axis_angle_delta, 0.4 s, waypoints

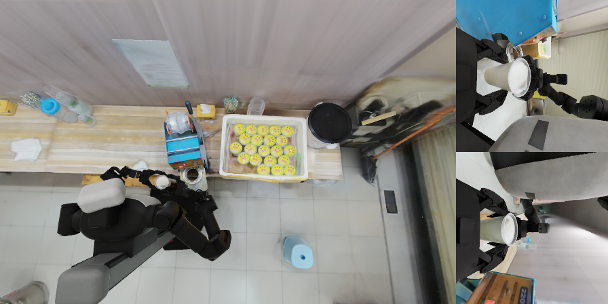R 179 -100 294, 39 92 0, 92 -39 0, 77. L 173 -116 252, -34 -89 -31, -94 35 0, 68. Camera 90 -529 1456, 22 0 -98, -5 -100 -1

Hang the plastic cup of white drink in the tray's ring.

right position: 0.1 -0.1 -0.2; rotation: -0.39 0.67 -0.63 0.4; gripper: 7.4
left position: 0.0 0.2 0.1; rotation: 0.47 -0.45 -0.76 0.4; gripper: 9.2
